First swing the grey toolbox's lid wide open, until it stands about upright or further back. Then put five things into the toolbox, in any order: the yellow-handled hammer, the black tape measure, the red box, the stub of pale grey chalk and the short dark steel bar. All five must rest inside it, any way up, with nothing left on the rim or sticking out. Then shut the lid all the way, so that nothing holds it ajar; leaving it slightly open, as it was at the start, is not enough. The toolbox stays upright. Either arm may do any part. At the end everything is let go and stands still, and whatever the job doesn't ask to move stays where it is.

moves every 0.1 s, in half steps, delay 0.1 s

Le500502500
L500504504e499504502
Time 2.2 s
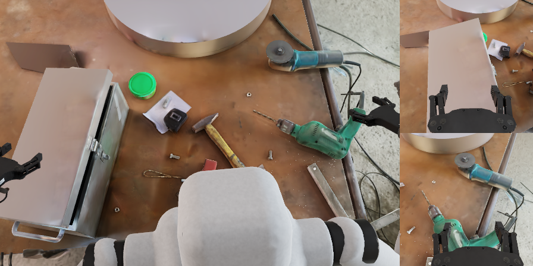C568 R610725361463559572588498547073e618728250 L397693320524559577595502469073e405697205

L499508508502502501500e498510506
L501512513e496516509
L503514519504504500500e494520513
L503518523504504500500e494524515
L504522526506506501500e492528518
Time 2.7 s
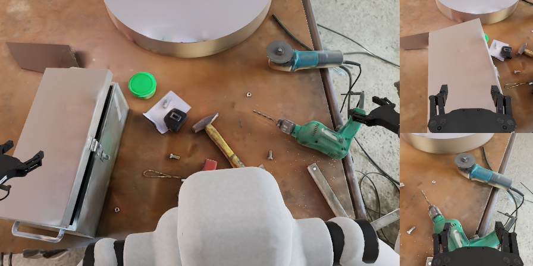C568 R610725361463559572588498547073e618728250 L397697323525557578595503468073e404700208

L508524532506506502500e490530524
L510524537506508502500e488532528
L517524542507510503500e488534534
L519526547508510506500e489536536
L525524552508512506500e487536540
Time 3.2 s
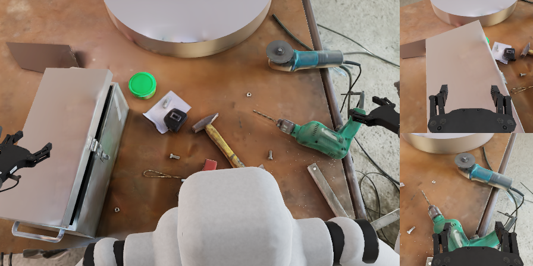C568 R610725361463559572588498547073e618728250 L399704332527554579592508463073e402708215

L534522556509514508500e485534546
L539520561510516511500e486532548
L546518564510518511500e484530552
L550514565511518514500e483528558
L554510567513520516500e485524561
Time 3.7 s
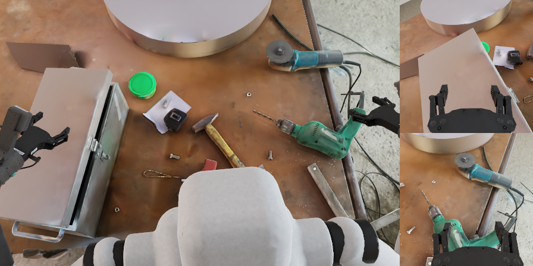C568 R610725361463559572588498547073e618728250 L407710348532551580585521452073e398715227

L563504566512522518500e484520563
L567502566514522519500e483514565
L568498564516522522500e486510563
L571496562515522526500e485504565
L575490559516522529500e484498567
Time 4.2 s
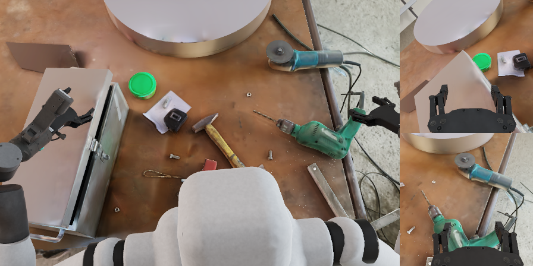C568 R610725361463559572588498547073e618728250 L423711364537549579569543442073e395719242

L576486555520524530500e485492565
L578486551519524532500e486488563
L576486546518524534500e486482563
L574484541520524535500e485476559
L567486536521522537500e486472553
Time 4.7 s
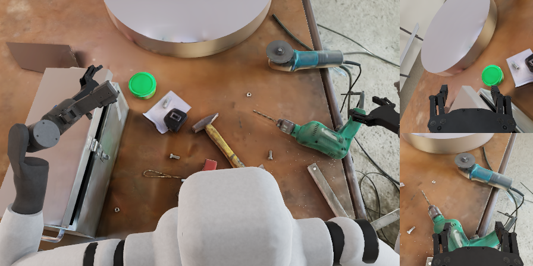C568 R610725361463559572588498547073e618728250 L441709377538546580540570440073e391716257

L563488530520522539500e487468549
L561488524520522539500e488466547
L553490523520520539500e489462541
L547494518520520539500e489460536
L539496515519520541500e489458530
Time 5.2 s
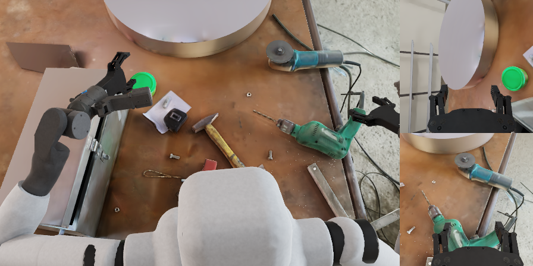C568 R610725361463559572588498547073e618728250 L454707384536545582501587451073e388707268

L532500512517518540500e491458526
L524502510516516538500e490458522
L518504508516516538500e491458516
L512506507515514537500e493458512
L505510504513514536500e492460508
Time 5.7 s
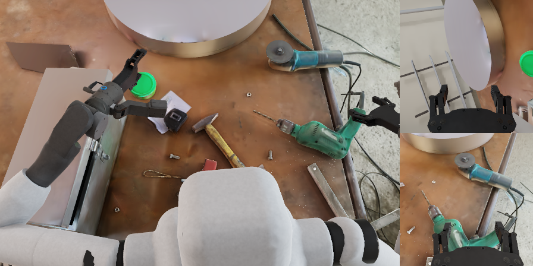C568 R610725361463559572588498547073e618728250 L459708387532545583464587467073e386697273

L498510504513514536500e494462504
L495510502512510533500e494464499
L491512500509510530500e494468498
L489512500507510529500e495470496
L482512501508508527500e496472494
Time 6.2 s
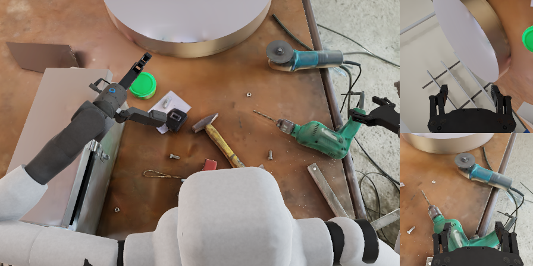C568 R610725361463559572588498547073e618728250 L458712388527546584437575480073e384689274

L480512500507508525500e495476491
L479514498506506522500e496478489
L481512498505504519500e497482492
L484510497503504519500e497484492
L486508496502504516500e497486492
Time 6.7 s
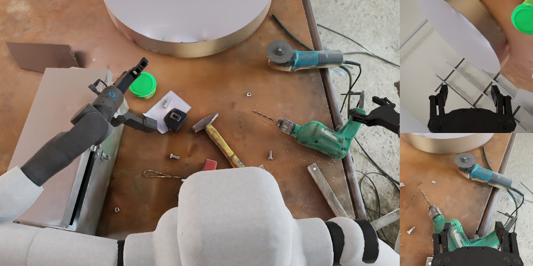C568 R610725361463559572588498547073e618728250 L453715388523547585422562487073e383684272

L486508496503504514500e498488490
L486508496502504512500e498490490
L490506498501502507500e499492493
L492504499502502505500e500496496
L494502498e500498496
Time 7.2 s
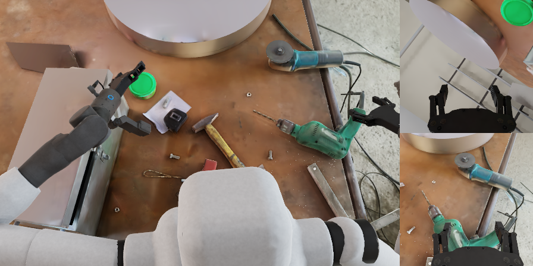C568 R610725361463559572588498547073e618728250 L450716387521547586417554490073e383682271

Le501498498
hold
hold
hold
hold
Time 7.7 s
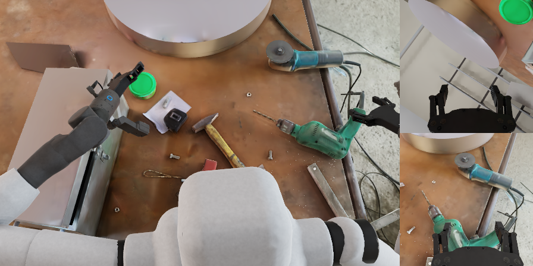C568 R610725361463559572588498547073e618728250 L450717387521547586416554490073e383682271

L502512496503494508500
L502522494506490516500
L513530490504494515500
L509532493507492514500
L506532496509490515500
L509538493507490514500
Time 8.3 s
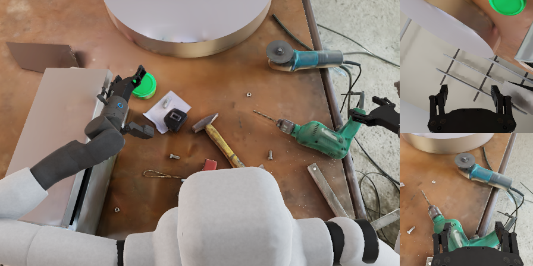C568 R610725361463559572588498547073e618728250 L449721387505542591411543486073e384683276

L504536495507490514500
L502538496508490517500
L499536497508490517500
L496536500507490514500
L489534504507488514500
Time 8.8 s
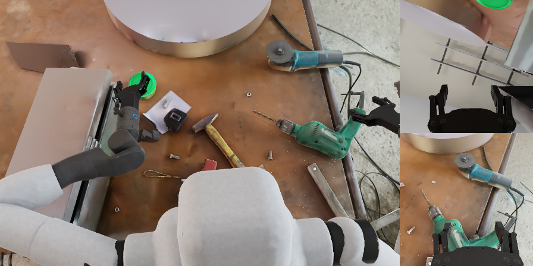C568 R610725361463559572588498547073e618728250 L448728387490532594407531480073e387687284

L487532505507488514500
L485528509506492511500
L480524511506492511500
L477520512504492511500
L480518511503494508500
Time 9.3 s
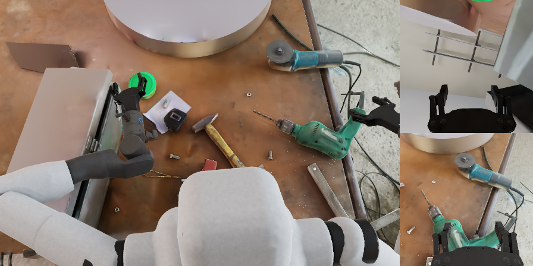C568 R610725361463559572588498547073e618728250 L443733389479524595406522474073e390690290

L477512514502496505500
L483508508
L489502504
L491490500
L489480500497498501500
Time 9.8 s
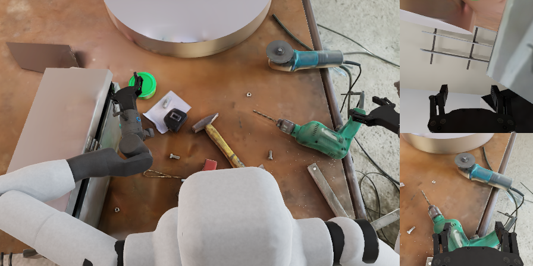C568 R610725361463559572588498547073e618728250 L440734391477523594406520472073e390690289

L488470493490500502500
L486466487486500503500
L480450487486498503500
L473442486484498502500
L465432485485498500500
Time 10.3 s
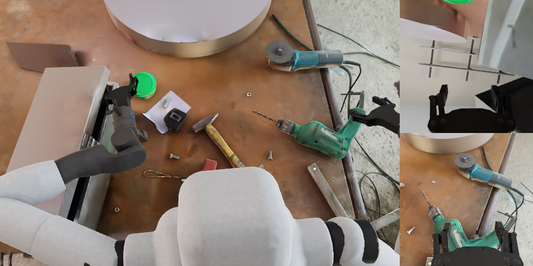C568 R610725361463559572588498547073e618728250 L437729386477539589406513470072e387685283

L460428482486498498500
L454426485489498495500
L453426488492496494500
L448430490494496493500
L444432493497496492500
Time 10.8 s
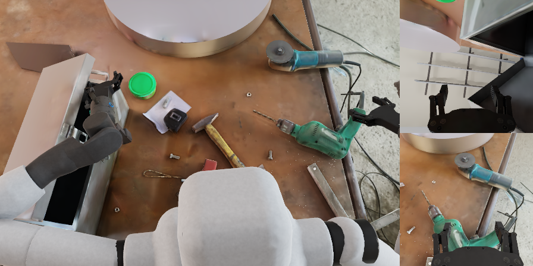C568 R610725361463559572588498547073e618728250 L428716381480553582406513468072e383679271

L437436494498492490500
L437438494498492488500
L440444498502494486500
L442450499504492486500
L446458498503492488500
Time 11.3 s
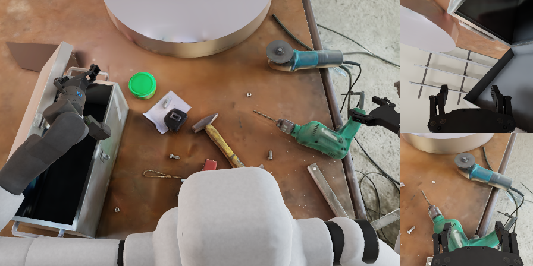C568 R610725361463559572588498547073e618728250 L416704378484558580409523465072e382679261

L452462501503494488500
L454466502503494488500
L454468500505492489500
L458472501505492489500
L461476500505494489500
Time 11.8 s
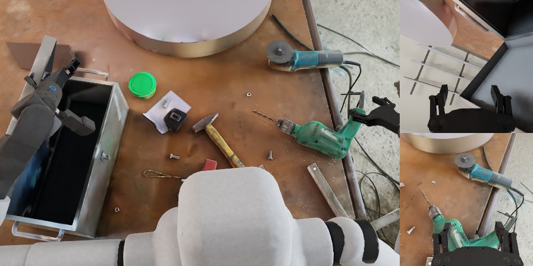C568 R610725361463559572588498547073e618728250 L408698378488559580413533463072e382679256

L462478501505494489500
L462480501504494491500
L462480501505494489500
L462478501505494489500
L461480500505494489500
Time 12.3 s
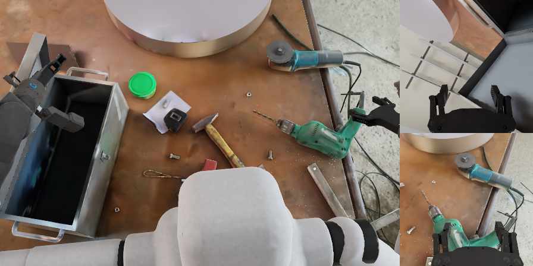C568 R610725361463559572588498547073e618728250 L401695378492558581418542462072e382680252

L462480501505496489500
L461480500506494487500
L461482500506494487500
L461482500507494488500
L462482501507494488500
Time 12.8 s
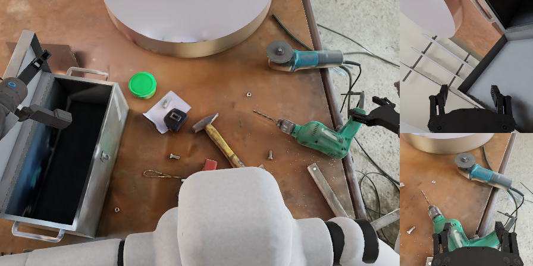C568 R610725361463559572588498547073e618728250 L395691378497555583424553462072e382681249

L461484499506494487500
L461486500506494485500
L459486500506494485500
L461488499506496487500
L461488500506496485500
